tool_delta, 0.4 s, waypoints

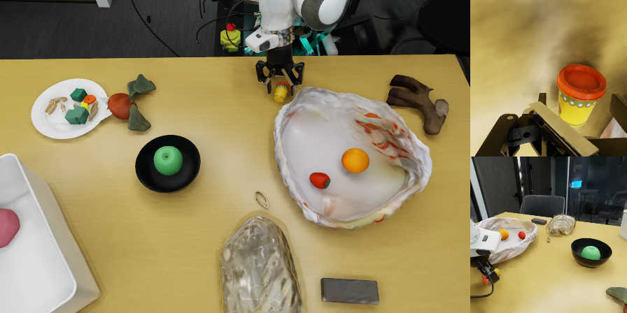R 145 791 644, 15 94 -29, 93 -24 -29, 66. Camera 818, 0 88 47, 100 0 0

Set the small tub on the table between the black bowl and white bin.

R500499498501500499457
